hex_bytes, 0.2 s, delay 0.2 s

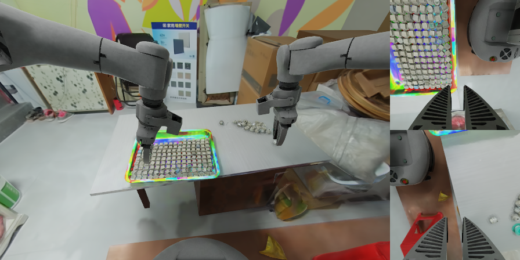R 351 452 496, 18 98 -1, 9 0 100, 33. L -178 452 397, -24 97 0, 3 0 -100, 28. Base. Camera 654, 0 63 78, 100 0 0

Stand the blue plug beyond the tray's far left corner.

800800800800800800B73800800800800800800C1F87D80F816
